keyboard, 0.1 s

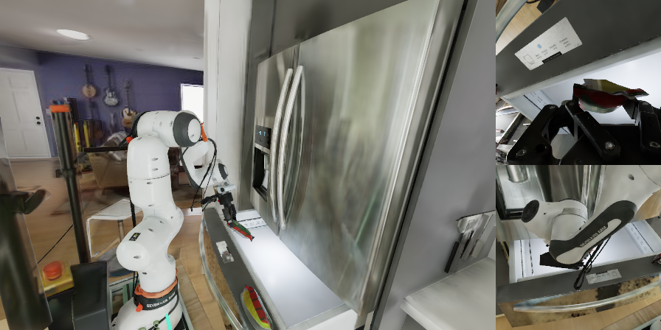R -32 559 927, 38 87 -32, 21 26 94, 61. Camera 594, 2 25 97, 100 -7 0

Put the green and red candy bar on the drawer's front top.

> a4 r2 s13 k1 e3 l2 x40
